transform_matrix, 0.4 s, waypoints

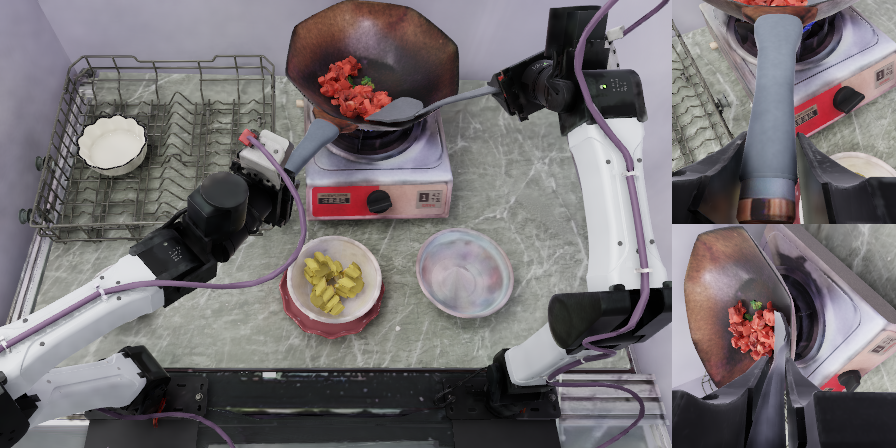R 406 -259 353, 77 -4 -64, -58 -46 -67, 12. L 287 74 259, 86 -46 -22, -47 -88 -1, 35. Camera -179 23 956, 48 -4 -87, -1 -100 4
right matrix: 0.268 -0.584 0.766 0.406 -0.886 -0.462 -0.043 -0.259 0.379 -0.667 -0.641 0.353; gripper: 0.012
left matrix: 0.193 -0.474 0.859 0.287 -0.113 -0.881 -0.460 0.074 0.975 -0.008 -0.224 0.259; gripper: 0.035

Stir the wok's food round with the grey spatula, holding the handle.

right matrix: 0.240 -0.567 0.788 0.408 -0.861 -0.499 -0.097 -0.264 0.449 -0.655 -0.608 0.358; gripper: 0.000
left matrix: 0.161 -0.473 0.866 0.291 -0.095 -0.881 -0.464 0.072 0.982 -0.008 -0.186 0.268; gripper: 0.000
